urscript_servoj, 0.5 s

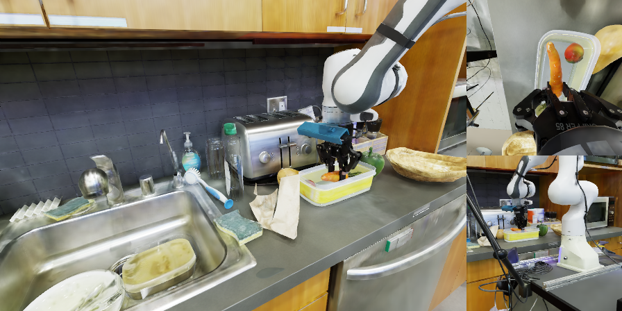R joints -3 9 4 -137 -9 145 95, 498 5 59, -2 -8 -100, 100 5 -2, 33. Camera 80 531 366, 86 -38 -35, -43 -90 -6
servoj([-0.0478, 0.1551, 0.0753, -2.3888, -0.1617, 2.5375, 1.6591])
rq_move(157)

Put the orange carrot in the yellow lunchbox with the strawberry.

servoj([-0.0439, 0.1960, 0.0693, -2.4013, -0.1761, 2.6115, 1.6788])
rq_move(255)
